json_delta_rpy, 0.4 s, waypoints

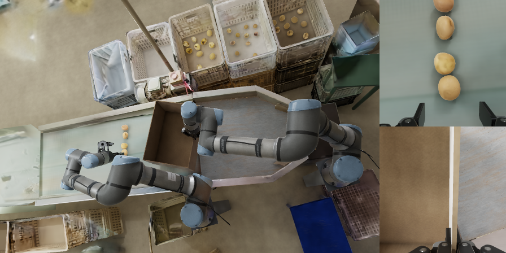R 389 260 193, -17 21 -96, -45 -89 -12, 5. L 484 787 76, 25 -7 -97, -28 -96 0, 68. Camera -1 -4 1607, 30 18 -94, -27 -93 -27

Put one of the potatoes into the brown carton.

{"right": {"position": {"x": 0.0, "y": 0.1, "z": 0.5}, "rotation": {"roll": -0.2, "pitch": 0.2, "yaw": 0.0}, "grip": 0.00}, "left": {"position": {"x": 15.4, "y": -4.5, "z": -70.0}, "rotation": {"roll": 0.0, "pitch": -0.1, "yaw": 0.0}, "grip": 0.77}}
